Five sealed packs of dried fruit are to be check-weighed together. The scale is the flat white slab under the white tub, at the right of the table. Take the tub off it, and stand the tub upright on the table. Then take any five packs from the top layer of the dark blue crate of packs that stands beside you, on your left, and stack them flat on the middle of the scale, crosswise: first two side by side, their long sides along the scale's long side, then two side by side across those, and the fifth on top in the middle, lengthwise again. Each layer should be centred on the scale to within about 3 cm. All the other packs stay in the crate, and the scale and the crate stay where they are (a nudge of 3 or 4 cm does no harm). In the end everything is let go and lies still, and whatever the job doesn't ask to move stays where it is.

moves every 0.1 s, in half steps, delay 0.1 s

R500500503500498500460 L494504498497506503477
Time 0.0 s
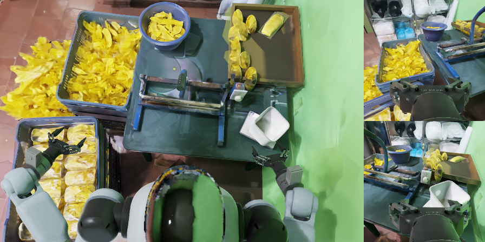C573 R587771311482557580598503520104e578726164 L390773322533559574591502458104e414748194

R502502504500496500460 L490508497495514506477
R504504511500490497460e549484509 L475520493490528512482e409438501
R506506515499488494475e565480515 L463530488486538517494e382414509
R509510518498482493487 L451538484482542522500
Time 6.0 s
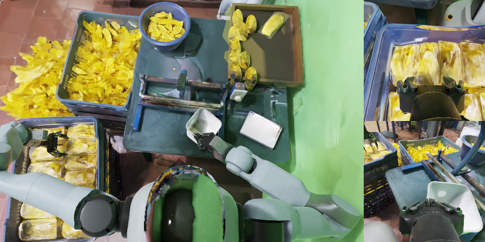C573 R514790323448570549562491578003e628729237 L360830316535594502506500400081e367686272

R500522503 L497506500
R498508499e502496510
Re505492509
hold
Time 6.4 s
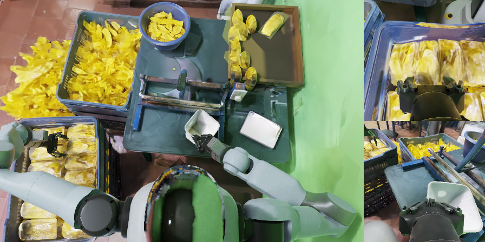C573 R513795323449571549562491578003e627731238 L359831316534594502506500400081e368687274

hold
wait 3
R499502502 L506510502500498500500
R499504502 L510522503
R500506503 L510526500
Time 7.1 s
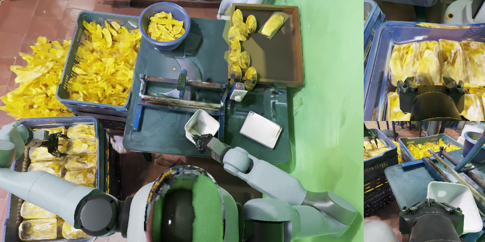C573 R513795323449570549562491578003e627730239 L360832316535594502507500400081e368687275

R500508503e508486519 L506524499
R499508502e509482523 L506522499
R503508503 L507524501
R500506503500498500498 L508522499
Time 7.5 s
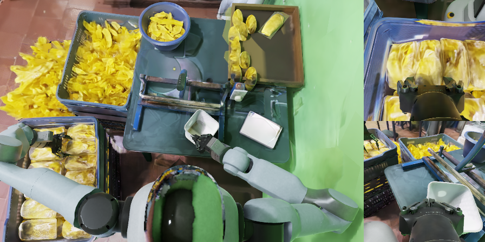C573 R513795324448570549562491578003e628728241 L362837317535594502507500400081e370690278

R502506501 L507520498
R502506501 L501510498
R502504501e505492509 L500504497
Re505492509
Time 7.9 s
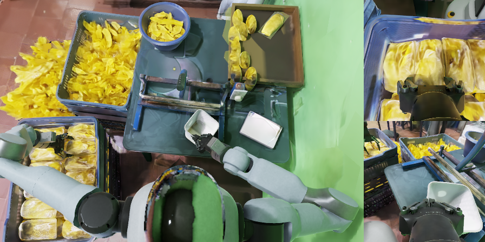C573 R513796324448570549561491579003e628728242 L363840317534594502507500400081e371693280

hold
hold
hold
hold
R500502500500500500540 L500500500501500498460
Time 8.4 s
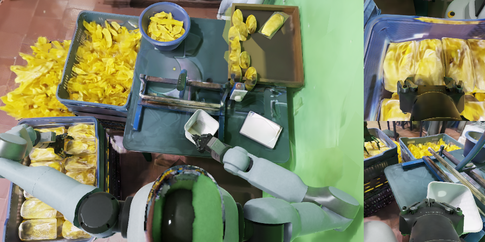C573 R513796324448570549561491579003e629727243 L363840317534594502507500400081e371693280

R498500499499500502540 L500500500501500498460
R498500499499500502540 L499500502500500500460
R500500500500500500540 L500500500500500500460
R503500500500500500540 L500500500500500500460
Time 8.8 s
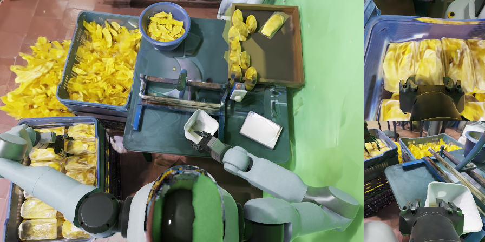C573 R512796324448570549561491579047e629727243 L363840316535594502507500400074e371693280

R501500498500500500540
R500500500500500500527
R498500499500500500514
R498500499500500500505
